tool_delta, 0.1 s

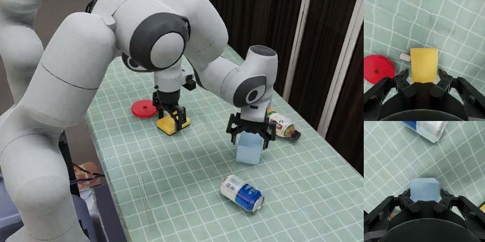R 209 850 929, 0 100 0, -97 0 25, 85. L -41 879 1066, 0 100 -1, 66 -1 -75, 85. Camera 901, 0 63 77, 100 0 0

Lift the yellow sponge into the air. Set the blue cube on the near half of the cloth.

R500497502501500501500 L503501503500500500460
